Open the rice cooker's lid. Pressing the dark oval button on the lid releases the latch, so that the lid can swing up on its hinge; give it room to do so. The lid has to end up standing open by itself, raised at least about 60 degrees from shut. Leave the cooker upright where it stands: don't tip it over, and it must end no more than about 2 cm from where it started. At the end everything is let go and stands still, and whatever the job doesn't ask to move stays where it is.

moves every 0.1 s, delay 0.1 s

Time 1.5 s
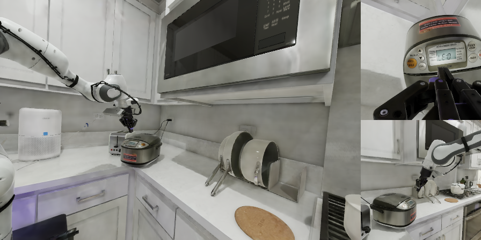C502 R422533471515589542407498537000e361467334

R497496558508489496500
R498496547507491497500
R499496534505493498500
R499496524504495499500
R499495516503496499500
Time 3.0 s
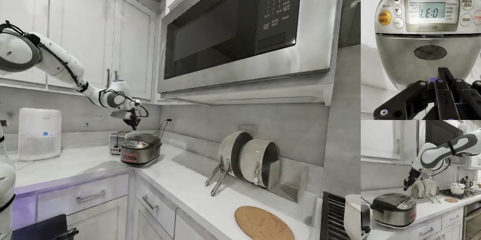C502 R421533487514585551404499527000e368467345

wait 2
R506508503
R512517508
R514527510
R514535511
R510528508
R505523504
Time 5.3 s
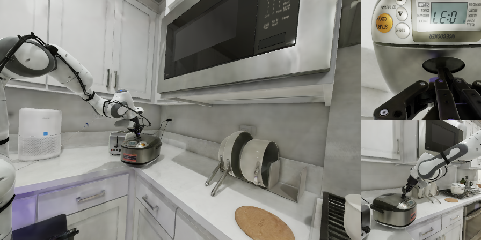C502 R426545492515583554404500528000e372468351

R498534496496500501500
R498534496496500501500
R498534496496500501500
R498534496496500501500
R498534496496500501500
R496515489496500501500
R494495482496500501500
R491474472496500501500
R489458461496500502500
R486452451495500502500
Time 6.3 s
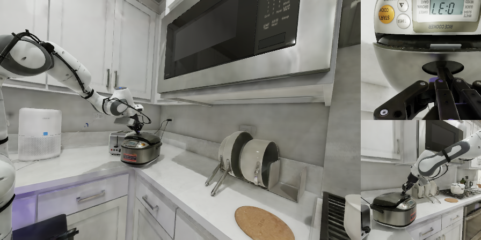C502 R425534489515583554404500528000e368467345

R486449445495500502500
R487454449496500501540
R489457455497500501540
R492468464498500501540
R495477472498500501540
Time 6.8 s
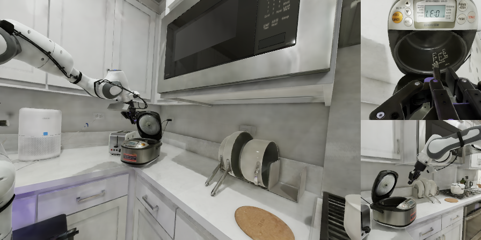C502 R421518476515584552404500528020e362467334

R498487480498500501540
R499494485498500501540
R500498489498500501540
R500500491499500501540
R501500491499501501531
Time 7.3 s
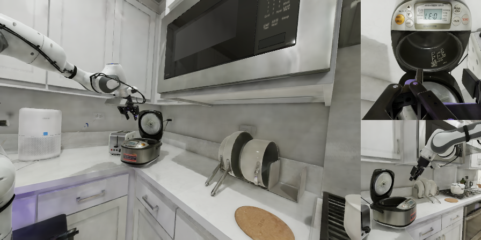C502 R420514473514584552404500527068e359467330

R501500491499501501523
R501500491499501501514
R500500492499501500505
R499500494
R498501496
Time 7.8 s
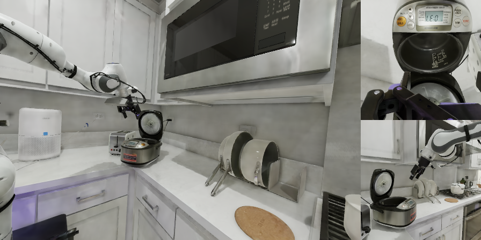C502 R420514472514585551404499528087e359467330

R499502497
R499503498
R500503499
hold
hold
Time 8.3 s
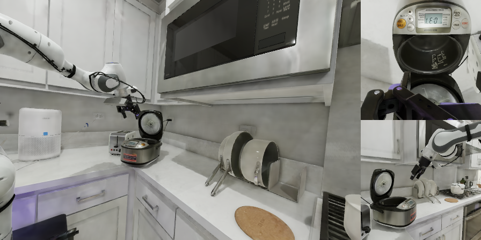C502 R420514471514585551404499528087e359467329

hold
hold
hold
hold
hold
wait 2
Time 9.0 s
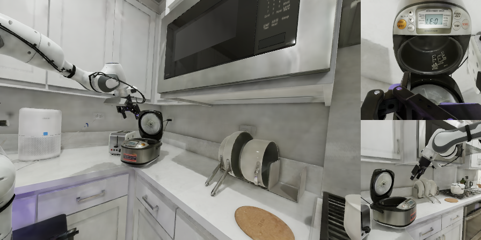C502 R420514471514585551404500527087e359467329

hold
hold
hold
hold
hold
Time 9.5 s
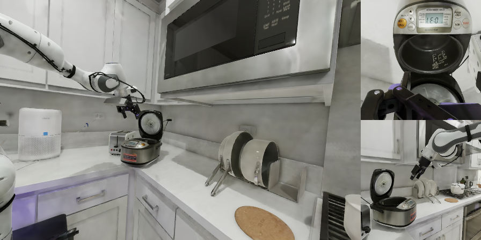C502 R420514471515585551404500528087e359467329

hold
hold
hold
hold
hold
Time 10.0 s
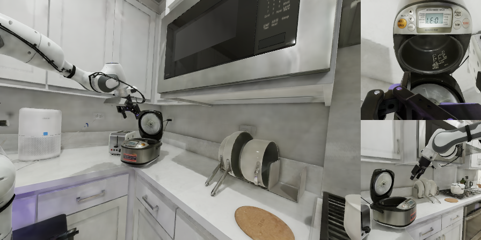C502 R420514471515585551404500528087e359467329

hold
hold
hold
hold
hold
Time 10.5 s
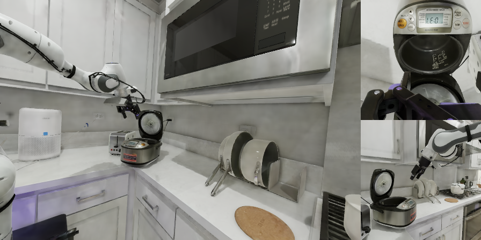C502 R420514471515585551404500528087e359467329

done
